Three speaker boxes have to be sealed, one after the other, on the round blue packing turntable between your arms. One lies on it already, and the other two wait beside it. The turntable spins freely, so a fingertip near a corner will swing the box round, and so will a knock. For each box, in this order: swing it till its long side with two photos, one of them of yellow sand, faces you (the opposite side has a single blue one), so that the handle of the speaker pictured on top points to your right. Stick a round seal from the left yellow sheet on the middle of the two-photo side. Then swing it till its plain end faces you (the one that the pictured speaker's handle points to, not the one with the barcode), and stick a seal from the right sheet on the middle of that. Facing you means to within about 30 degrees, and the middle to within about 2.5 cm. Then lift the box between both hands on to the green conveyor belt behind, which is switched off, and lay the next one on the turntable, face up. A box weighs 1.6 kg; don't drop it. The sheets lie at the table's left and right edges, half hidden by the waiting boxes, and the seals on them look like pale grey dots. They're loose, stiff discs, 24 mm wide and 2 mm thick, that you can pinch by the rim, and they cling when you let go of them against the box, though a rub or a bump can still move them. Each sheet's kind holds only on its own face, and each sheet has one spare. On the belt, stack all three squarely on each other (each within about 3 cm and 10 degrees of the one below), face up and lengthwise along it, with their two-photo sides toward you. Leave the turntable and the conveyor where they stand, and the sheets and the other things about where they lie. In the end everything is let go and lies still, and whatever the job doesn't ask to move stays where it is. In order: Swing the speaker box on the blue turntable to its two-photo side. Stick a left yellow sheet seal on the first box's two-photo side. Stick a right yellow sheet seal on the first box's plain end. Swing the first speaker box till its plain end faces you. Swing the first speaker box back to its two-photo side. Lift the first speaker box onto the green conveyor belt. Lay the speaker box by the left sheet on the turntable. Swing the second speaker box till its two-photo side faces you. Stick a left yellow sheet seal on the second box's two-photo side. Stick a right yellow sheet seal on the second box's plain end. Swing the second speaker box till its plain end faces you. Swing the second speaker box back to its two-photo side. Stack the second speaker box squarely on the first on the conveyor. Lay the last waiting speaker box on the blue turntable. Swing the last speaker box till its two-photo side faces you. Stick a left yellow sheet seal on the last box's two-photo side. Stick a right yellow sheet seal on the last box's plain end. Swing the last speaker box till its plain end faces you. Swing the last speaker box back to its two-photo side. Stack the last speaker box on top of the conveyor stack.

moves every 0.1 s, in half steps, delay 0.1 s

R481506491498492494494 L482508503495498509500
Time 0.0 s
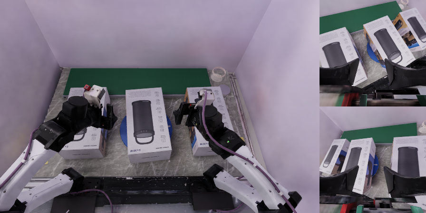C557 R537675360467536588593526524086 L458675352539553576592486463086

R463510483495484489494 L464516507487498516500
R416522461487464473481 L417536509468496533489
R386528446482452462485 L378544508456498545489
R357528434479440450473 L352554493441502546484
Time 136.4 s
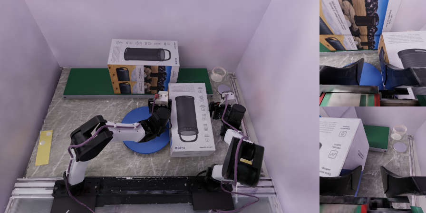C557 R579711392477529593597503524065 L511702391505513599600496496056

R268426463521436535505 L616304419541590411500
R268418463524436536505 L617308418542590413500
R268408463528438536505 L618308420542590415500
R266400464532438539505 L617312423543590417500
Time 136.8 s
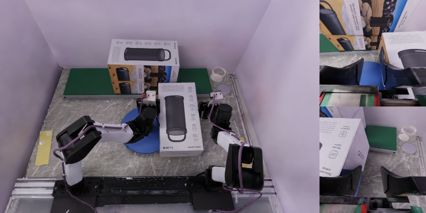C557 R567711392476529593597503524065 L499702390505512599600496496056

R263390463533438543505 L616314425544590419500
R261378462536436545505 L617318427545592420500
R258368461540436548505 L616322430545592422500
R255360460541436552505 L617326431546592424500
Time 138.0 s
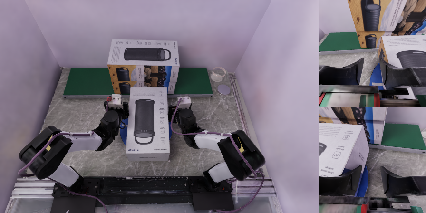C557 R531715387478529593598505522065 L463706387506512599600497495056

R306346471546440568505 L656378458544584440500
R314362470542438563505 L667392458540584444500
R321382467535436557505 L671410458533582449500
R325398461526436552505 L678426458527584456500
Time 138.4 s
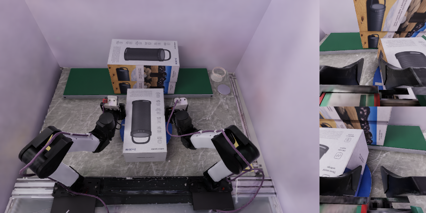C557 R528715388478525594598505521065 L460706387506509599600496494056

R329414455519434546505 L680442455520584461500
R329430448515434541505 L683458449513586464500
R330444446509432537505 L684472447508588468500
R348468447504440531505 L666496450500580474500
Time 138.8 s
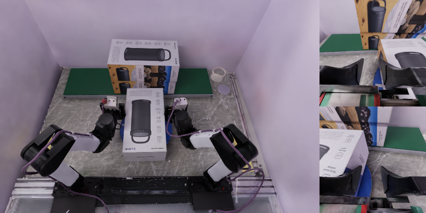C557 R528715389478524595598505521065 L460706388506506600600495494056

R366490450499446522505 L649520452492574482500
R399508462495460515505 L615536463489558489500
R434524471492474508505 L579554471485544495500
R476538480489488500505 L536568476482528503500
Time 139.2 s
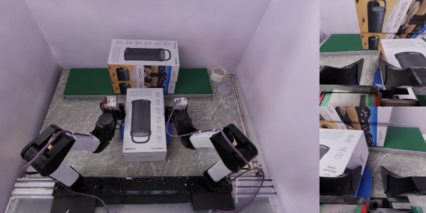C557 R528715389478524595598505521065 L460706388506506600600495494056

R520554485486502493500 L492582482476514510500
R525554483486500493500 L485582480476514510500
R532554482486498493500 L479580481476514510500
R522552480486496493500 L488566481480512509500
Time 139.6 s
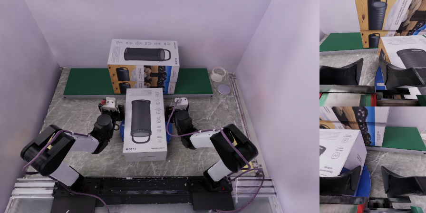C557 R530716389480525595598504520069 L458710386510510599600497491059

R516544482489496494500 L490552487483508507500
R508536484491496495500 L499542487487506505500
R506534482491496495500 L499538487489506505500
R508534484491498495500 L497538488489504505500
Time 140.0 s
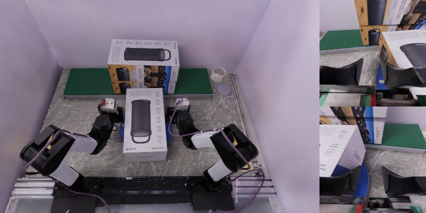C557 R531718388479526594598504521069 L458711386511511599599497489059

R508534484491498495500 L497540488489504505500
R509530485493500494500 L496534491489502505500
R505520491 L496528495491502504500
R503512497 L497522499493500503500
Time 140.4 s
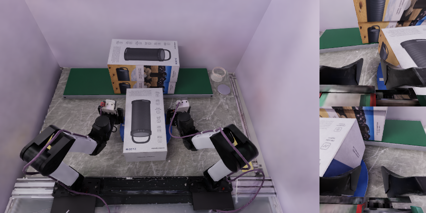C557 R532721386479529593598504521069 L458714385513514598599498487059

R500506500 L497516499
L499512498
L500504500
hold
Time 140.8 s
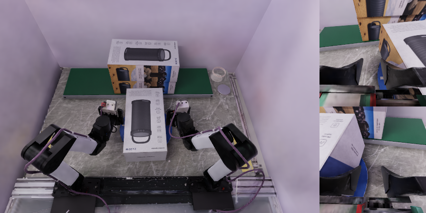C557 R532722386479531593598503521069 L457716385513517598599499487059

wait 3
R503478501496500500500 L498478501494500500500
R504458500488500498500 L494458500486500502500
R509406501474498494500 L482412503467500505500
R507348506465496495500 L472366510456498508500
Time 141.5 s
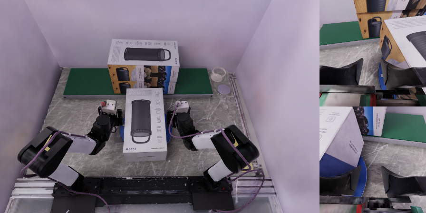C557 R533722385480536591598501521069 L456715384512523597599500488059

R486348482457486490494 L432396513438496522500
R466396440444476480494 L392468502419494539500
R427490388434458467484 L347560486397492554495
R394538356435446458488 L323602472391494561495
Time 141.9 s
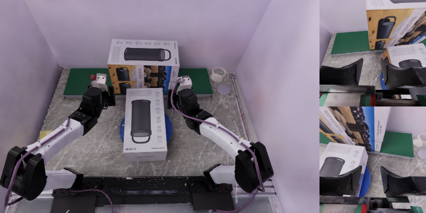C557 R528691387476545586596501527061 L442691393502542591600504496059

R368550341444438459481 L320604450392502554493
R366538346452436459488 L323584435399508543500
R369516360460438462480 L329558422406512529495
R370500366466440466488 L334544414411514516500
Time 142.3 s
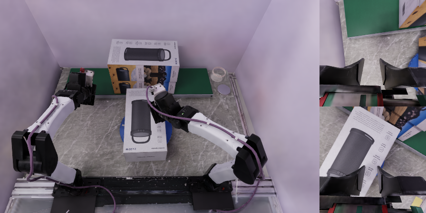C557 R507697367463568564583494555041 L416704390485576563598522497052

R369496369467438468480 L345542394412518502500
R372500365468438466488 L356542380414520491500
R376500365468436466481 L374544371417520478495
R378502365467436464489 L388544367423520472495
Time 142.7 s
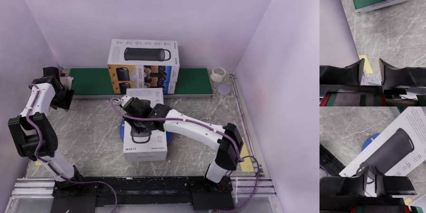C557 R479696347457582538557492582016 L384713376484596523598519489049

R402516376471442467489 L410560395432516477500
R428530389472448470500 L428576422440514486500
R485556422478464474494 L454574458452514499500
R518566449484478483500 L464564481462514507500
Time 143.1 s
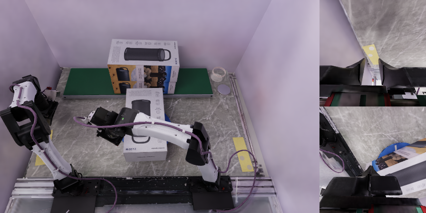C557 R462700333460589519535496594000 L370724364493600496599507486046

R544548471490488491500 L475526491478512509500
R552530480495492498500 L480498500489510509500
R555484475497494508500 L488482503497508508500
R570464471499494509500 L492480506498508505500
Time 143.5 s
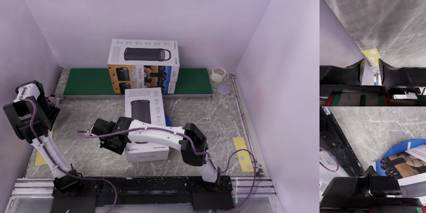C557 R467713328467594512529498596000 L368732362492598484598506483046

R591464464500496506500 L494484502497508503500
R607468460 L497484503499508503500
R629474465499502503500 L500486500496506502500
R643478473498506501500 L503490497496506502500
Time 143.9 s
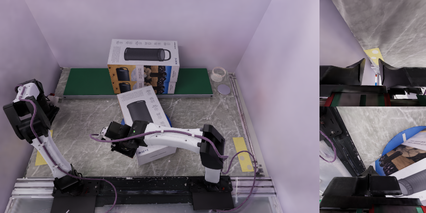C557 R482711323464592512528499596000 L366731363489598485598508481046

R650482491500516504500 L503492497
R652484506501522508500 L504496494
R647488529506532515500 L502496495
R642490543509538520500 L500498496
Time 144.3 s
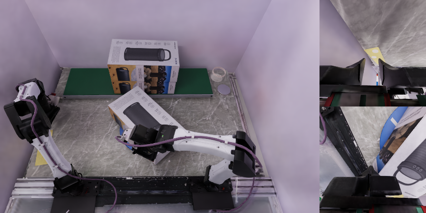C557 R501709322461591515533499595000 L367730363488598484597508479046

R620494549511540521500
R602494552512542523500
R572492541510534518500
R551490533508528514500
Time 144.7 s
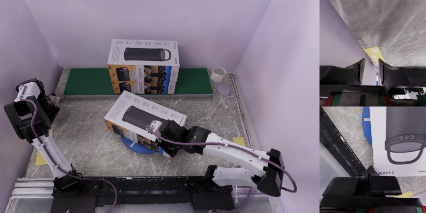C557 R520707329454584528551499586000 L367730363489598484597508479046

R524464510505516507500
R508442494503510503500
R500418480501506502500
R495398474
